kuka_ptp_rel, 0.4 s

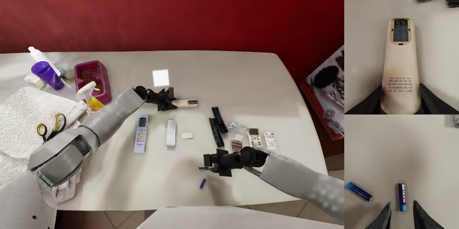R joints -3 -56 53 115 -1 -26 39, 278 -96 54, 0 57 -82, 100 0 0, 26. L joints 36 28 -61 -55 18 -10 51, 609 42 12, 7 -82 -57, -100 -4 -5, 44. Torso joints -178. Base. Head 0 65. Camera 161 58 810, 43 0 -90, 0 -100 0

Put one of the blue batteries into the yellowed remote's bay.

R: PTP_REL {A1 0.71, A2 -0.35, A3 0.02, A4 -0.26, A5 0.00, A6 0.82, A7 -0.73}
R: GRIP(25.6)
L: GRIP(0.0)
